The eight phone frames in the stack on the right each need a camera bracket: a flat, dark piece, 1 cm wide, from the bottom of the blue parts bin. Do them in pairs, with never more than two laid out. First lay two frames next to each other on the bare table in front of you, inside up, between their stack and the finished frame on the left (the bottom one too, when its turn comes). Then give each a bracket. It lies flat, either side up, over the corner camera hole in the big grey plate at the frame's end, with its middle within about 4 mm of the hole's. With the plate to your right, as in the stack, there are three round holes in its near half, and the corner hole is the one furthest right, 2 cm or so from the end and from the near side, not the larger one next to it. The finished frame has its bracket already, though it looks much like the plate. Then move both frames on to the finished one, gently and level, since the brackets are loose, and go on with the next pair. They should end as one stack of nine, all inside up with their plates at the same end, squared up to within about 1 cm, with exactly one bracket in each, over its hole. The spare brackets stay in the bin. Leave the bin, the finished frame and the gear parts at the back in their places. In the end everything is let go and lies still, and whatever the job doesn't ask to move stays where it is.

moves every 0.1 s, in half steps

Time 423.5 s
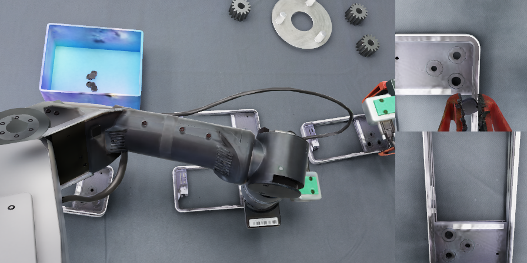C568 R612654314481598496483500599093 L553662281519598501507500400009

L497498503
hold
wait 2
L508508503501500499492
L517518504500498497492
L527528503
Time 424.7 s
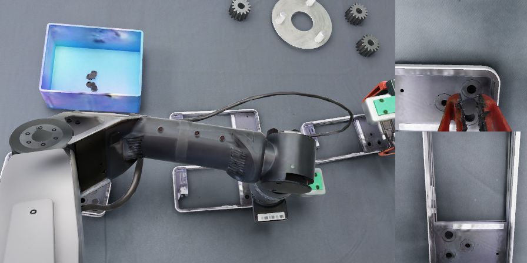C568 R612654314481598496483500599093 L558669284517598502509501400009

L510508493
L507504493
L506502495
L506502495
L506502495
L504502496
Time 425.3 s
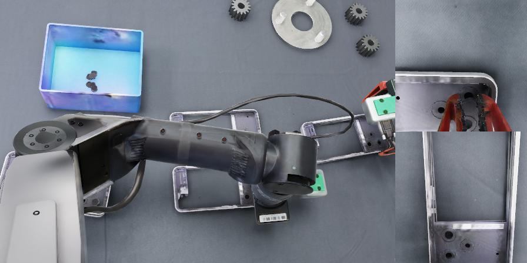C568 R612654314481598496483500599093 L559669283518598502509500400009

hold
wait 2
L500502500500498500514
L500502500500500500510
L500500497500500500507
hold
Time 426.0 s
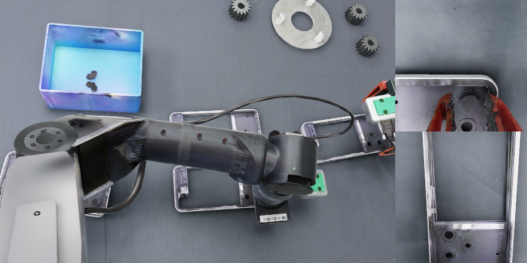C568 R612654314481598496483500599093 L559669283518598502509500400019

hold
hold
L500486500
L500472500
L485462508501500499540
L471456518503500500540
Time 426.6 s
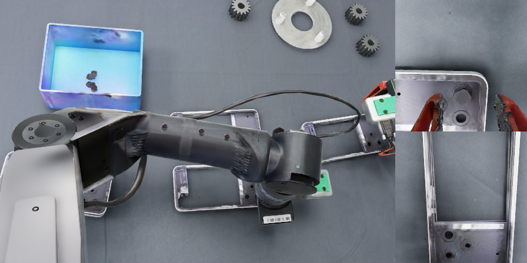C568 R612654314481598496483500599093 L560666282519598501509499400032

L446474527503500500540
L429494534503498500540
L436504528501498501531
L452502521501498501515
L477496513
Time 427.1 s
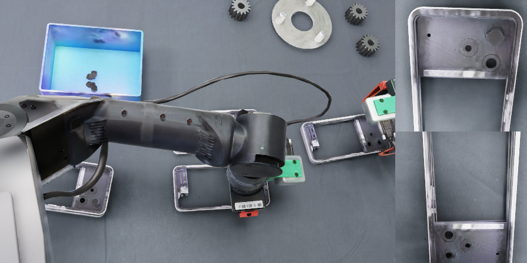C568 R612654314481598496483500599093 L548664287519598502509500400093

L488494508
L494494505
L494496505
L494496505
L494496505
L497496505
hold
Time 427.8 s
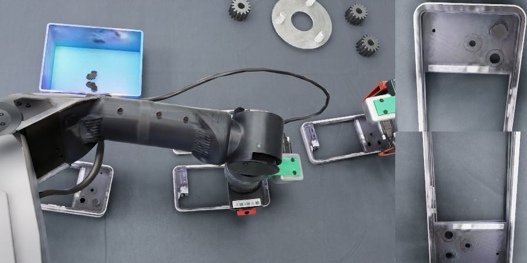C568 R612654314481598496483500599093 L547663288519598502509500400093

hold
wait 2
L494512500
L489524499
L487538498
L489546494
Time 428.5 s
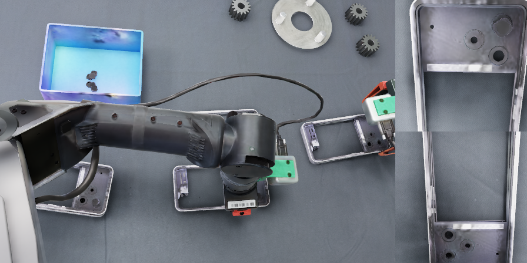C568 R612654314481598496483500599093 L547666288520598503507501400093

L493538495
L495528497
L499516499
L499510499
L499506499
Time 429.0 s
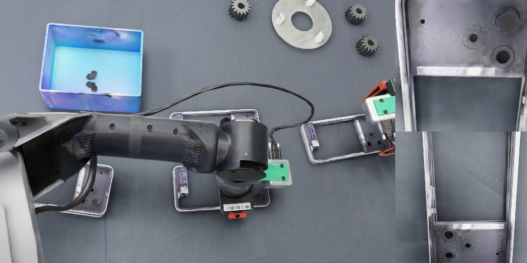C568 R612654314481598496483500599093 L546671287519598502508501400093

L497506500
L499506499499500501475
L499504499499500501475
L500502500499500501485
L500502500500500500489
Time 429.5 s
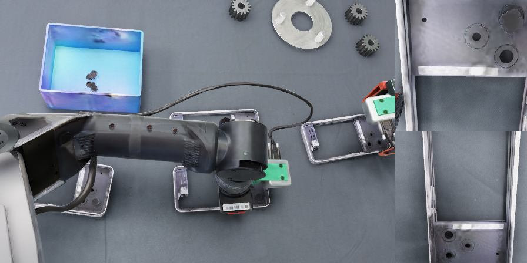C568 R612654314481598496483500599093 L546671288519598502508500400081

L500502500500500500489
L500502500500500500489
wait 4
L500490500
L499478499
L499450501
L500426503
L478418509506504500490
L457424506506506500490
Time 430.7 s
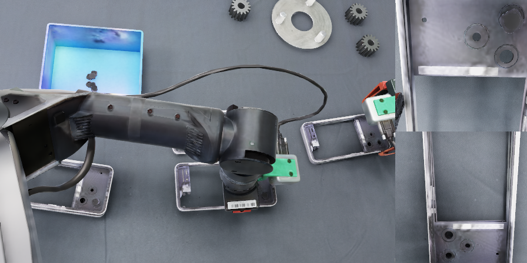C568 R612654314481598496483500599093 L544660286520598500507499400081

L421452501503508500490
L398474500503510500490
L380490498501508501490
L378492496501506501490
L380492495503506500490
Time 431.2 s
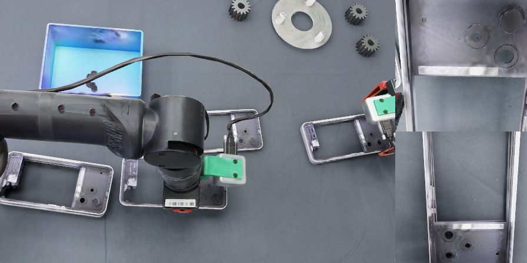C568 R612654314481598496483500599093 L520657285519598499497499400081

L381494494503508500490
L383494492501506501490
L387494494501506501490
L407492495
L424492496503502500490
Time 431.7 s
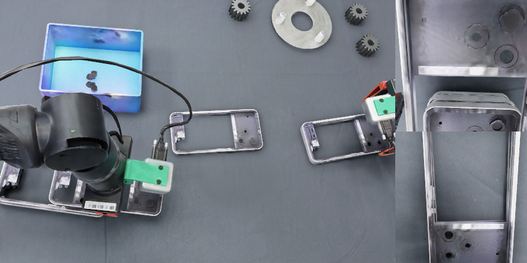C568 R612654314481598496483500599093 L496657283518598497490499401081

L452490497
L467492500
L487492501
L496492501
L501490501
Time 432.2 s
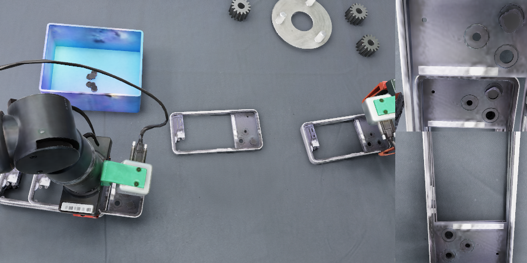C568 R612654314481598496483500599093 L490657283518598498490500401081

L501492501
L501492501
L501492501
L503494500
hold
hold
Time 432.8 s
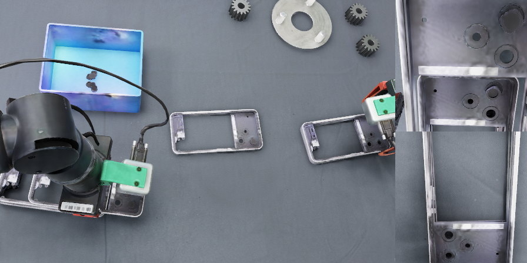C568 R612654314481598496483500599093 L490656283518598498489500401081

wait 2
L491502502
L481502503500502500490
L457506506
L439508509
L430512512
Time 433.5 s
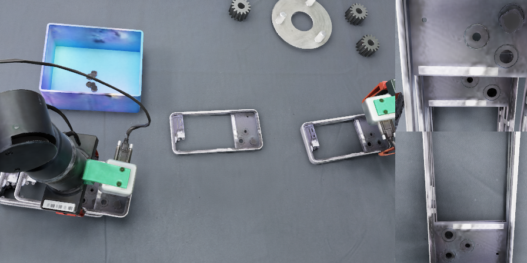C568 R612654314481598496483500599093 L483657283519598498486501401081

L434514511
L457522506
L477530502
L492528497
L496522496
